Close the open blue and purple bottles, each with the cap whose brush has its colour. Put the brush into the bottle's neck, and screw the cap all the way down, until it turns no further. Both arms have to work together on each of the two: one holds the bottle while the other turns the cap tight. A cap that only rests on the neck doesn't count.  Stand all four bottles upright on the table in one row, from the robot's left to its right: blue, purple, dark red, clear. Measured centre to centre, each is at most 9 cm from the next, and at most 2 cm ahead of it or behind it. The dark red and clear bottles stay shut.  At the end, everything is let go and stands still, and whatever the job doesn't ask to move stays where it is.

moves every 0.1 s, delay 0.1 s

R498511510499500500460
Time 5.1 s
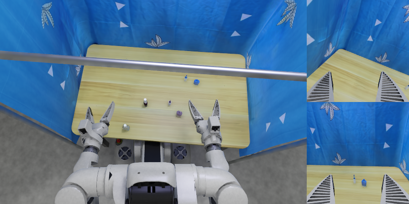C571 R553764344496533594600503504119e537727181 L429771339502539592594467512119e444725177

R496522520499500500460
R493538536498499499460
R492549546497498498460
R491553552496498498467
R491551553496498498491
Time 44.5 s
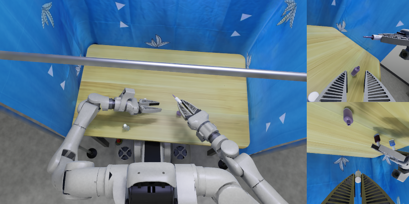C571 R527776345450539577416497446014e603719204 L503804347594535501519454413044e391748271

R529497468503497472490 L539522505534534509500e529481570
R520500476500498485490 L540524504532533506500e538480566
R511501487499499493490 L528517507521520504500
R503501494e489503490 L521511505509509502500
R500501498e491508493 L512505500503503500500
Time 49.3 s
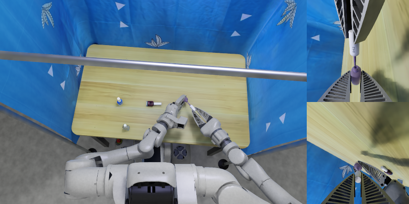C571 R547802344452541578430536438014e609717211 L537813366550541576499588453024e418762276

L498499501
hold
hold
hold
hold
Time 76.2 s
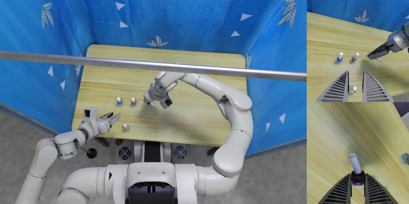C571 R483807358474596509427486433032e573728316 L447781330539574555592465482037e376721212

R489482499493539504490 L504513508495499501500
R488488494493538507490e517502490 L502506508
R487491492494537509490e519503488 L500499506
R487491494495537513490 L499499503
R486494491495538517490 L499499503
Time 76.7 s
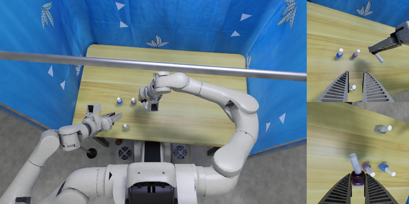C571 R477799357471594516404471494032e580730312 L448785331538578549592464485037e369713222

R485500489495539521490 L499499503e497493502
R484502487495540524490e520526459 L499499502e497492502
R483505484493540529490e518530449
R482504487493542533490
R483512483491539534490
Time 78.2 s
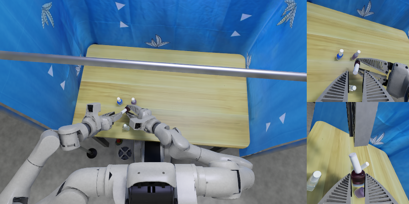C571 R458804345438556555516441579032e580762253 L448784332538578550592464486037e368710223

hold
hold
hold
L501502500502500498495
L501505500505500496495
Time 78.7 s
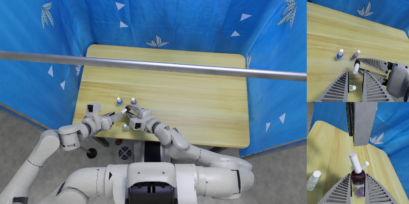C571 R458804345438556555516441579032e580762252 L448784332538577550592464486036e369711221

L502509496507500493500
L502511496509500491500
L502512495509500491500
L503512494508499491500
L502508496506499492500
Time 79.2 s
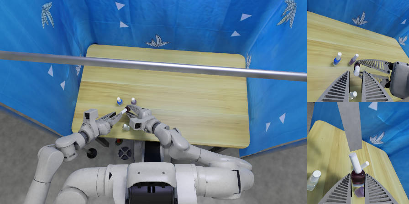C571 R458804345438556555516441579032e580762252 L448788333546566560588458478032e380721205

L500506497504498494500
L499504499502499497500
L499502499
hold
hold
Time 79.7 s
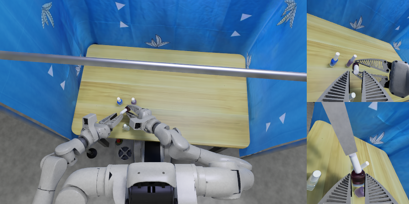C571 R458804345438556555516441579032e580762252 L449791332550557565585453476032e386721197

hold
L502504504
L505507507
L506507511
L506507513
L505505511
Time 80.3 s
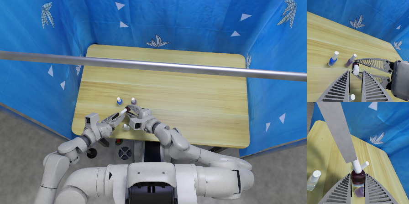C571 R458804345438556555516441579032e580762252 L451793333550557565585452476032e385724200

L502502508
L500500505501499501494
L500500503501499501494
hold
hold
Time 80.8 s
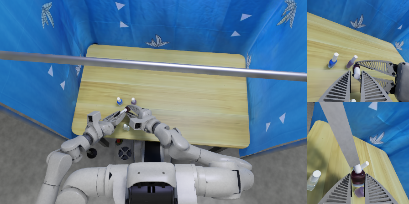C571 R458804345438556555516441579032e580762252 L452795337549557565585453476026e385727202

hold
hold
L500499500500500500495
L500499500500500500495
hold
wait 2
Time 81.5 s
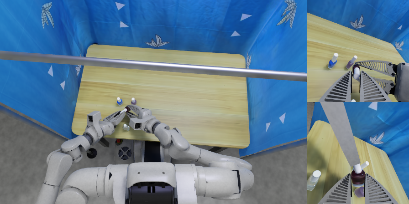C571 R458804345438556555516441579032e580762252 L452795337549557566585454476021e385727202

hold
L500500500500500499479
L500500500500500499479
L500501500500500500487
L500500500500500500487
L500500500500500500487
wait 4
L500499500497500502490
L500498500495500503490
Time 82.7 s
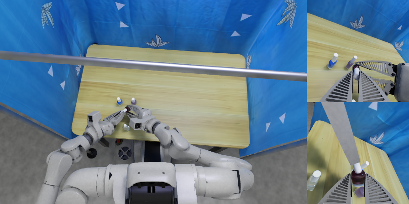C571 R458804345438556555516441579032e580762252 L452795337549558565585453477014e385727203

L500497500494501506490
L501496501492501507490
L501495502492502507490
L500494503494503507490
R502501501 L500494503494502507490
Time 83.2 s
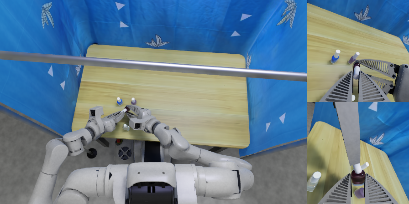C571 R457803345438556555516441579032e580762252 L452794336544569557589457484014e381731212

R502502500 L500494503494501507490e475481541
R502503501 L500495504496501505490e478478533
R503503501 L500496504497501504490
R503504500 L500500500500500500490
R503504500 L500500500500500500490
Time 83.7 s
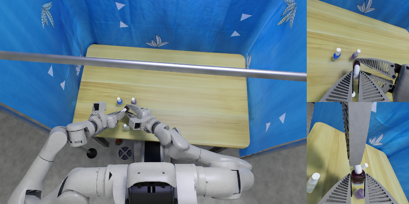C571 R457802346438555555516440578032e580762252 L452793336539578549592463486014e371724228

R502505498
R502504499
R502504500
R503504500
R503504500 L500500500500500500517
R502504500 L500500500500500500517
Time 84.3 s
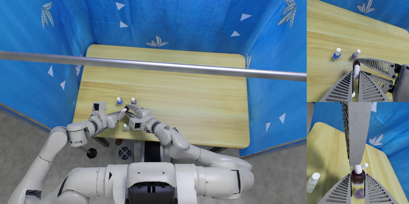C571 R457802345438556555516440579032e580762252 L452793336538578549592463486014e371724228

R502504500 L500500500500500500515
hold
hold
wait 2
L500500500504505503500
L500500500507509505500
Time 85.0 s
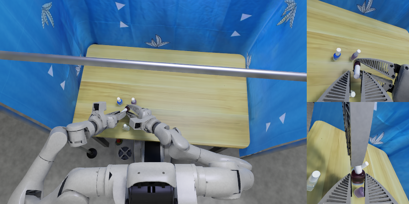C571 R458803346438556555516440579032e580762252 L452793336538578549592463487028e371724228

L501500498510514507500
L502501497513516509500
L503502494512515510500e498485484
L504502492511514509500e492473488
L503502494512515510500
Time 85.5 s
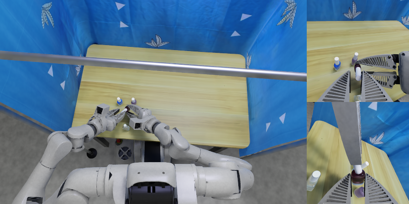C571 R458804345438556555516441579032e580762252 L451792338539573556590485458028e373723222

L504503492512516511500
L503503493515518513500
L503503493517519515500
L504504491518520518500
L503505491519521520500
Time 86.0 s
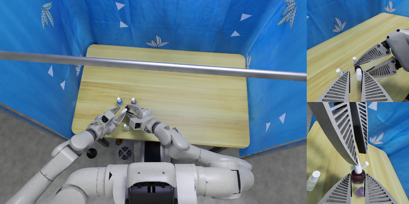C571 R458804346438556555516440579032e580762252 L452792338540566564575516436030e369709219

L503507491519525525500
L503507491518528529500
L504506492517528529500
L503506493516527528500
L503506493511520521500
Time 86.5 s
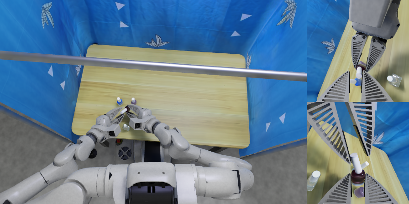C571 R458804346438556555516440579032e580762252 L452791338540560569517569430030e365695228

L503506493506513513500e501504496
L502504495502506506500e502508490
L499497503
L499498502
hold
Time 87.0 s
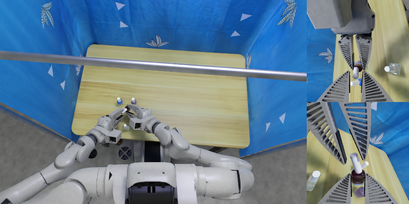C571 R458804346438556555516440579032e580762252 L452793336540561568494576435030e365694229

hold
L502501502499503499492
L503502505499506497492
L501502503499504497474
L500502501499501499478e501504496
L500500500500500500487e501504496
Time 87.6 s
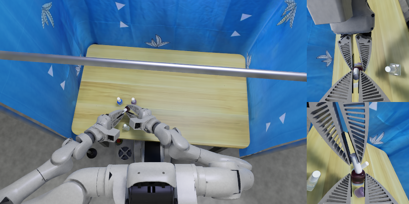C571 R458804345438556555516441579032e580762252 L453794337545561565493575434014e365694229

L500498501501500500487
L500499501500500500487
hold
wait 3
L500499500495493493490
L500499500490486486490
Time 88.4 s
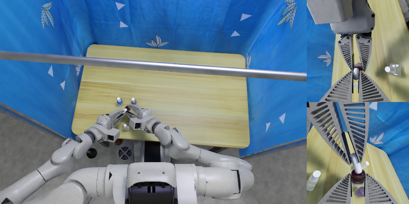C571 R458804345438556555516441579032e580762252 L453794337545561565495574433014e365695228

L500500500500500500490
L500500500500500500490
L500502498497497497490
L500501499498497498490
hold
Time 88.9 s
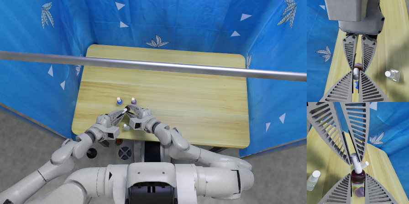C571 R458804346438556555516441579032e580762252 L453793337545562565506570429014e365696227

hold
hold
hold
L500501499505508507490
L500501499511515515490
L500502499513518518490
